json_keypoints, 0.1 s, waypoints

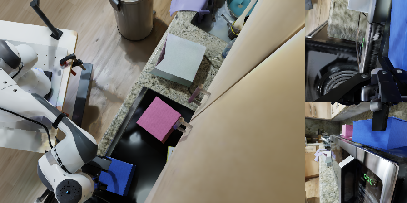R 443 -395 335, 0 -1 -100, 98 -18 0, 0. Camera 643 -263 1517, -2 17 -99, 99 14 0
{"arm": {"points": [442.6, -394.7, 455.1, 433.0, -393.7, 335.1, 452.6, -397.3, 335.1]}}

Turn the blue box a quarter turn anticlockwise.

{"arm": {"points": [505.3, -418.6, 455.5, 495.4, -420.5, 335.5, 515.5, -416.3, 335.5]}}
